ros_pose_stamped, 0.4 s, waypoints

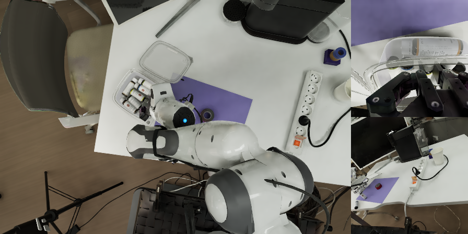R 482 343 26, 22 45 -86, -90 43 -1, 21. Camera 328 192 1159, 10 3 -99, 17 -99 -1
pose: {position: {x: 0.4818, y: 0.3429, z: 0.0257}, orientation: {x: -0.518, y: 0.815, z: 0.136, w: 0.223}}
gripper: {position: 0.0215}

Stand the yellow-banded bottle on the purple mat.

pose: {position: {x: 0.4827, y: 0.3441, z: 0.0254}, orientation: {x: -0.518, y: 0.814, z: 0.138, w: 0.222}}
gripper: {position: 0.0000}
